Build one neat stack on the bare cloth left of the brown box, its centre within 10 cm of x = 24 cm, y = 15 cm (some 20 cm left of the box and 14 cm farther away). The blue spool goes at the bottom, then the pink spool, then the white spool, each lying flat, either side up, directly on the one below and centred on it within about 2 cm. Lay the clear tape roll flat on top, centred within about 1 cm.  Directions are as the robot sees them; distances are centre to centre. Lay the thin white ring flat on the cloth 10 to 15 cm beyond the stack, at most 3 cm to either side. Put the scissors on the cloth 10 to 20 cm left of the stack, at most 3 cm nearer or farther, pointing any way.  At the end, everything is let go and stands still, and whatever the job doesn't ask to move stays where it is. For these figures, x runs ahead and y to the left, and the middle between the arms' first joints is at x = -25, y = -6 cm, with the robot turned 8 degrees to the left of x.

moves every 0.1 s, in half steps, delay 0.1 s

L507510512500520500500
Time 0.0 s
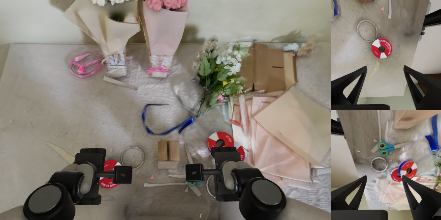C568 R545658260500600499498501600089e601571209 L457656259501600500500500400089e401570205

L514518526500540500500
L516526527499556502488
L517522528500564500488
L513522523500568500481e512496518
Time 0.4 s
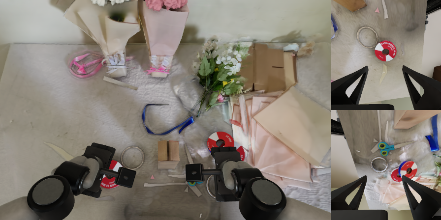C568 R545658260500600499498501600089e601571209 L459661264501600501469501405080e402572207

L511520524501566503487e512498522
L511516527502566501480
L516514527500568500487
L511516527502566501480
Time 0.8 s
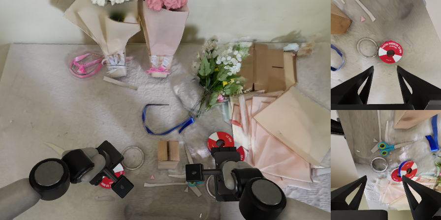C568 R545658260500600499498501600089e601571209 L462665268501600500428501431053e404573211

L513518523502566501487
L516520523500568500492
L518518526500566500500
L522518529500566500500
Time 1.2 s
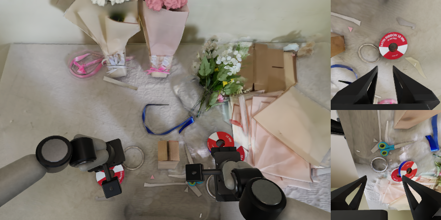C568 R545658260500600499498501600089e601571209 L463669273499600500404499473035e408577218

L526518529499568497500
L524528525499562497500
L522538521498556499500
L517540507498532499500
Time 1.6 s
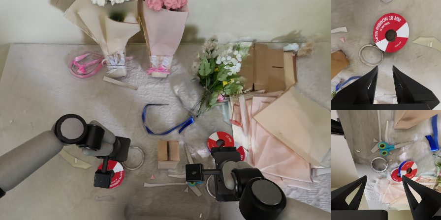C568 R545658260500600499498501600089e601571209 L466674280499600501402499519035e414584227

L513534499499510497500
L508516498
L503502502
L501496503
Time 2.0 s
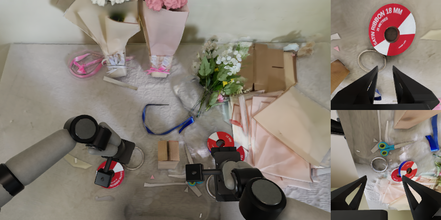C568 R545658260500600499498501600089e601571209 L468681279500600500404500529035e417590229

L499496504
L501496503
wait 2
L501510503
L499520504
L497526505
L502532494
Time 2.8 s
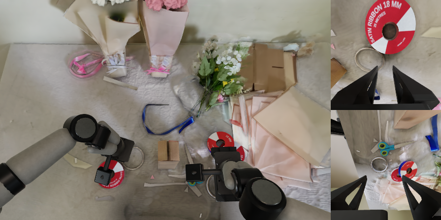C568 R545658260500600499498501600089e601571209 L467682281500600501404499528035e418591229

L503528495
L501522498
L502514501
L502510501
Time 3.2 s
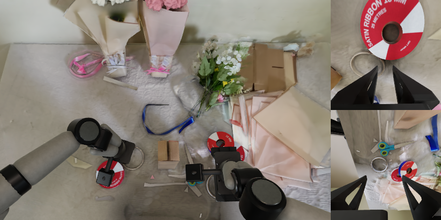C568 R545658260500600499498501600089e601571209 L467687280500600501404500529035e419594230

L502508501500500500465
L500506500500500500465
L501504498500500500481
hold
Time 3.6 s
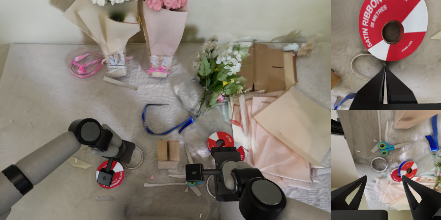C568 R545658260500600499498501600089e601571209 L467688280500600501404500529002e419595230

L500492500
L500480500
L499466497
L497454501
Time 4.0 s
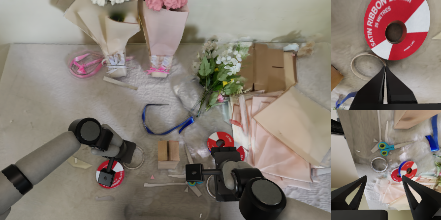C568 R545658260500600499498501600089e601571209 L469686280502600500404501528002e419594230

L493462500
L492470497
L493486493
L493494496
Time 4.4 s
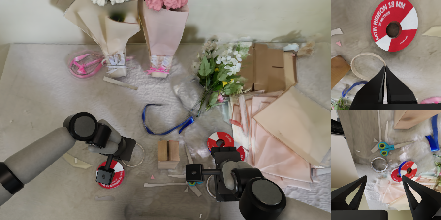C568 R545658260500600499498501600089e601571209 L469679281502600501404501528002e418589230

L494500494
L494500494
L494500494
L494500494
L496500495
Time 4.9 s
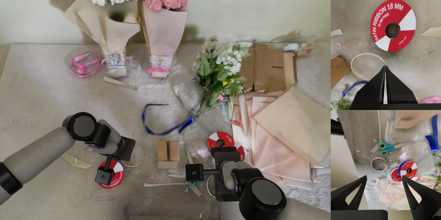C568 R545658260500600499498501600089e601571209 L468678281501600501404501528002e417589230

hold
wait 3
L498498518500490500498
L497494534500480500498
L491496561500458500498
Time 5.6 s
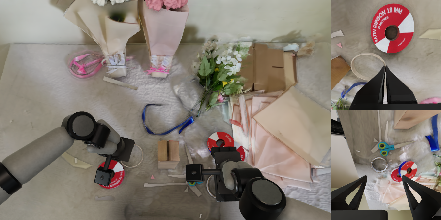C568 R545658260500600499498501600089e601571209 L467679281500600499403500525002e418589230

L499494578503444499498
Re492480504 L497498577503438499498
Re489476505 L497502567501438498498
R501494510 L494504563500438500498
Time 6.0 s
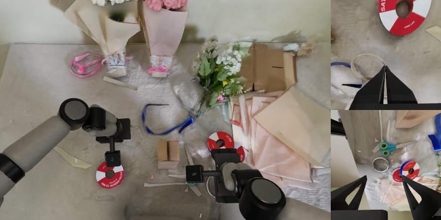C568 R545659258500600497499503600089e600570209 L465678295500600500401500485002e421589233

R496494509 L494504561500438500498
R498502496 L499508559500438500498
R499502497 L498508561500438500498
Re489480505 L501510560499444497498
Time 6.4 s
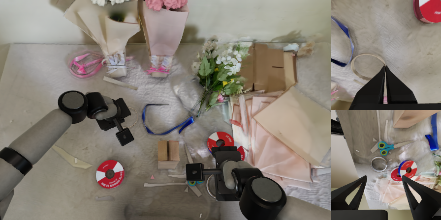C568 R545658260500600499499501600089e600568210 L463678308499600500418499443002e425592236

Re489478505 L503514562499450497498
R501496506 L504528541498466499498
R498498506 L511536519500480500498
L508538505500490500498
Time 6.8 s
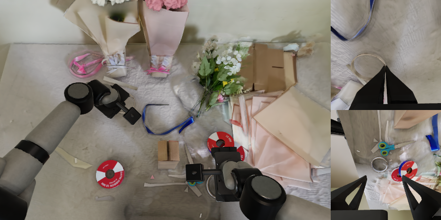C568 R545658260500600499499501600089e599566210 L462680318499600500438500421002e432595240

R502502497 L503532502
L501522506
Re491482503 L504518505
Re489482505 L505516503
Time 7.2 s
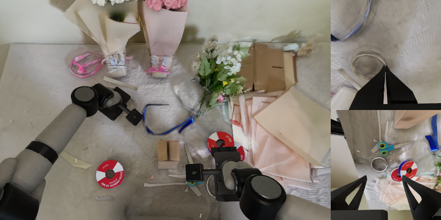C568 R545658260500600499499501600089e598565210 L462686318499600499441498419002e435598240

R499496504 L503514502
R497496505 L503510502501500498526
L503506502501500498526
L505504503501500498519
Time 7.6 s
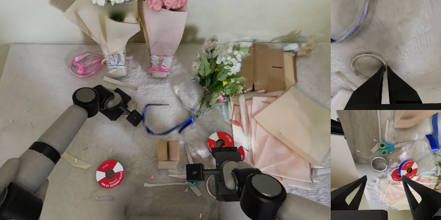C568 R545658260500600499499501600089e598564210 L462687318499600499441498420016e436599241

L504504505
L502486504
Re491486503 L503468502
Re491484503 L500458488
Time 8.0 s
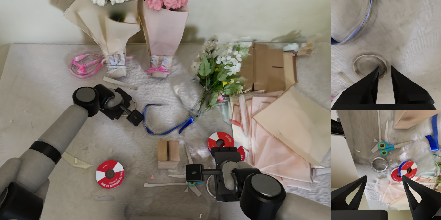C568 R545658260500600499499501600089e597563211 L464686318500600499440499420027e435599240

R501498506 L488458478
R500498507 L476472441501496503506
L471484409501496503506
R513500509497496498500 L466490387502498501515
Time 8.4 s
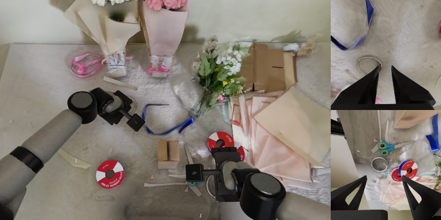C568 R545658260500600499499501600089e596562211 L465679309500600500439500421030e425593235

R526498522495490497500 L463490382502496501513
R542510542483476489484 L464484380502496501517
R548522555475464484484 L469474387502496501512
R535526566473456482474 L472472393502496501506
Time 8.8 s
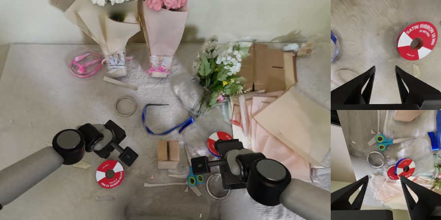C568 R551660267505600493486508599076e594561214 L460677283500600499439499421051e410584221

R517526566470452483483 L473472403
R501524568472454484492 L476476420
R494528556473460487500 L479478434
R495536530479472491500 L485498461
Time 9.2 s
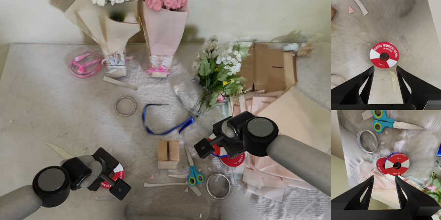C568 R556663282522595479458528586054e587566226 L457673262501600498440499420054e403574209

R498538511487484494500 L489518481
R504536491492494497500 L492528497
R509532487e490506508 L496532499
R508518491e489498505 L497522505
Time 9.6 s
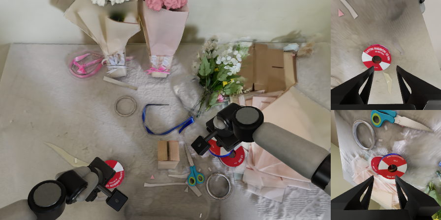C568 R556670285528593475450536579054e582572232 L455675257500600499440499420054e402572206

R502506497 L501508503
R493494507 L499502504
R497494505 L498502503
L498502506
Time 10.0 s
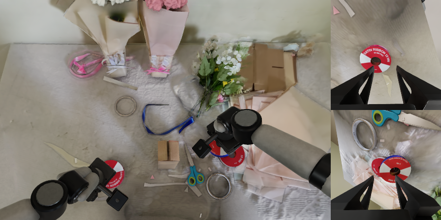C568 R557672284529592474451537579054e581572233 L455677257500600499440499420054e402574207

L498502506
L499502504
hold
hold
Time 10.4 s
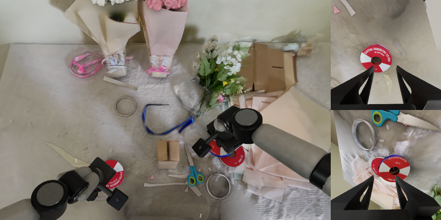C568 R556672284528593475451537579054e581572233 L455677258500600500440500420054e402574207

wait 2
R502512497 L498512499
R503522495503500502500 L499522497
R507530490 L501530496
R509534487 L503532495
R512532486 L502528497
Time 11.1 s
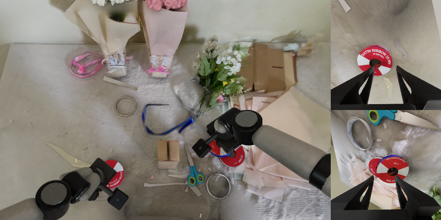C568 R557674285527594477450534579054e581573232 L455681258500600500441500420054e402576208

R509526489 L502522497
R507518493 L501514498
R506514494 L501510498
R506512494501500498462 L501504498500500500462
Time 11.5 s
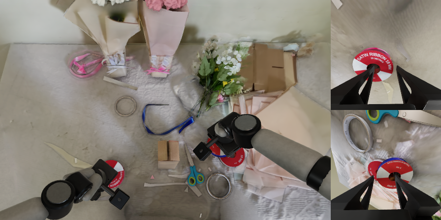C568 R558678283527594477450534579054e582574232 L455685258500600500441500420054e403579209

R503510495501500498462 L501504498500500500462
R502508494498500499476 L501502498500500500476
R502506494498500499485 L499502497500500500484
R502496494498500499485 L499490497500500500484
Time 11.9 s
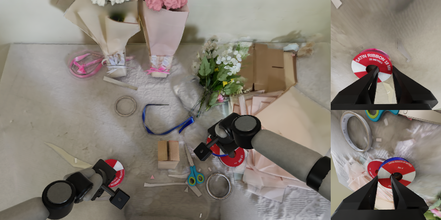C568 R558678283527594477450534580032e582575232 L455686258500600500441500420033e403579209

R502484494498500499485 L499480497500500500484
R501468496 L479466489
R502456497 L455456485
R504454501 L412460473
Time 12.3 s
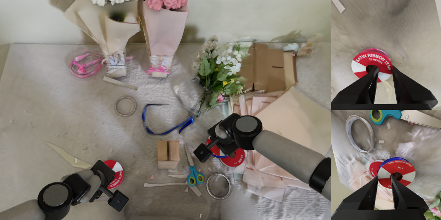C568 R558676282526594477449534579032e583573232 L453682256500600501440501420033e402576206

R504462501 L392466465
R504478498 L394478464
R503490499 L410486472
R502496497 L452494485
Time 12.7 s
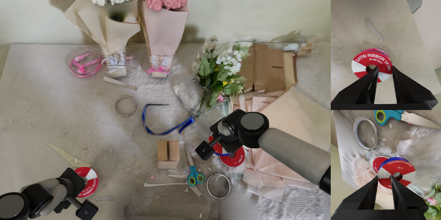C568 R558670283527594477449534579032e583570230 L434677250500600500441500420033e399565195

R502496497 L486496496
R502496497 L502496501
R502496497 L503496502
L503496502
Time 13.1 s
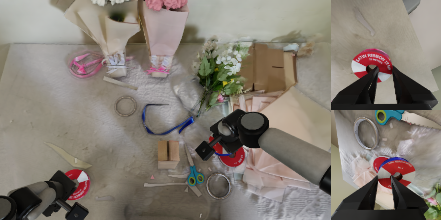C568 R558670282527593477450534579032e583570230 L430677248499600500441499419033e399564192

L503496502
L503496502
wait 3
R495494518
R489488536502500501490
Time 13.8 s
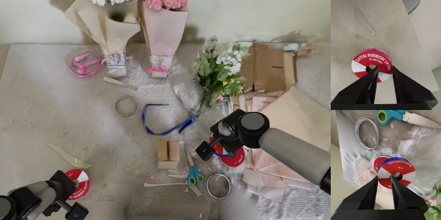C568 R559670282527593476450535579032e583570231 L430676249499600500441500419033e399563192

R468480570504500505490
R453480586503498507490
R422486590504498508490
R398500575506496506490
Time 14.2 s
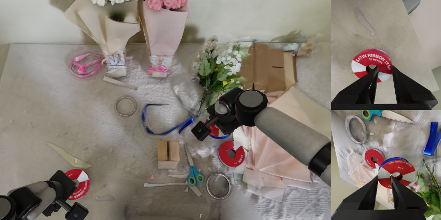C568 R553664298525595479451531581032e577572236 L430676249499600500441500419033e399563192

R359518544506496509490
R335526521508498513490
R321534492511496517490e426528528
R316538477513498516490e430528523
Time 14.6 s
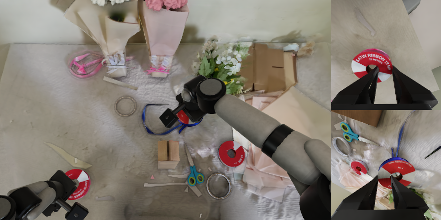C568 R526666306519597485448523582032e563578244 L430676249499600500441500419033e399563192

R323536460515498514490
R317530451517496518490
R342528446513496516490
R366528448508496513490
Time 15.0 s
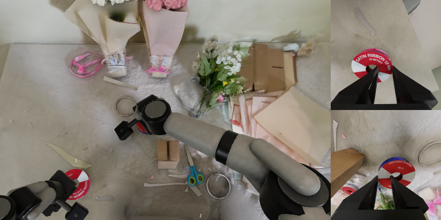C568 R492671299509599495446509584032e551584247 L430676249499600500441500419033e399563192

R398522459508498510490
R413520465507498507490
R443526477505500503490
R458530484504500505490
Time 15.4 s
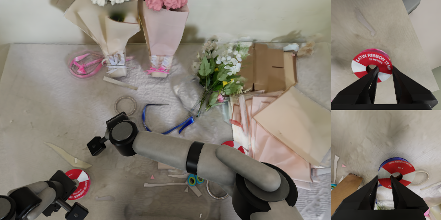C568 R473675290504600499445503583032e542589248 L430676249499600500441500419033e399563192

R482532495
R496534499
R498528503
R494522501
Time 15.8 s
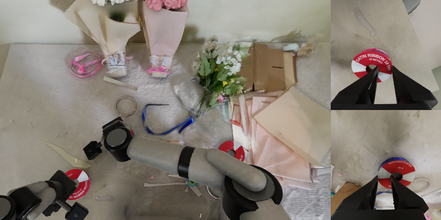C568 R471681289503600499446502584032e539593247 L430676249499600500441500419033e399563192

R490516501
R491514499
R493510500502498501524
R493508500502498501524
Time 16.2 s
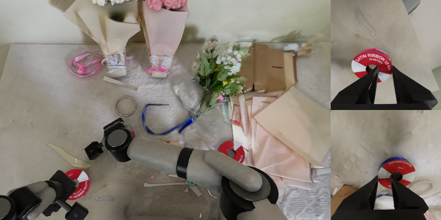C568 R471683289503600499446502584034e538594247 L430676249499600500441500419033e399563192

R493506500502498501518
R493506500
R496488499
R494470498
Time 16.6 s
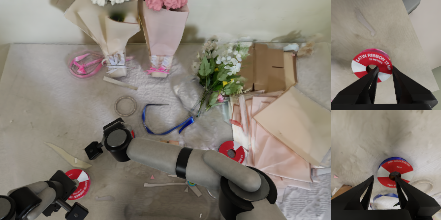C568 R470683289503600500446502584054e538594247 L430676249499600500441500419033e399563192

R511462509
R531464525
R579476552
R608482566
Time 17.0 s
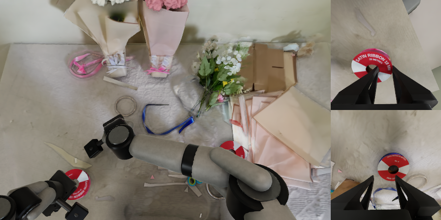C568 R473677292502600500444501583054e542591248 L430676249499600500441500419033e399563192

R651488580 L510496514
R676494582 L522492529
R700496567 L546490561
R708496548502504501500 L559490584
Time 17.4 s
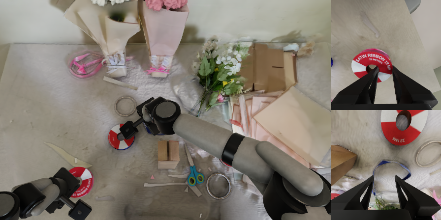C568 R502675305502600499443502582054e558586246 L433676252500600499440500420033e400565195

R696490511e610474453 L577490601
R683486484 L587490605
R653488450 L584486601
R632488431 L579484588
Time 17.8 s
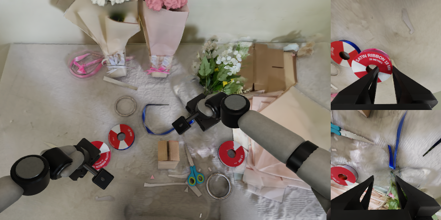C568 R539673305501600499444501583054e578579236 L447672273499600501441501420033e403573209

R598490423 L563490568
R578490429 L553492561
R551502445 L534512536
R533514457 L521530519
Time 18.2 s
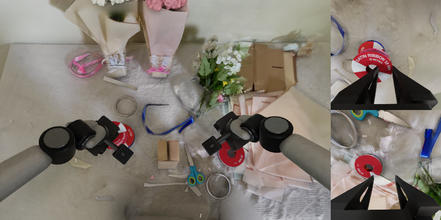C568 R558673290501600499445501583054e590571224 L459669288500600501440501420033e409580221

R513524480 L508538503
R503532492 L500538500
R500522500 L502520501
R500512500 L502508501
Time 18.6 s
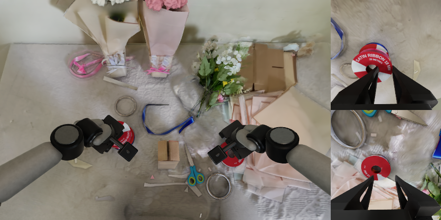C568 R561676285501600499445501583054e592571221 L460675289500600500440500420033e411584223

R498504503
R498502503
R498502503
R497502505
R498502503
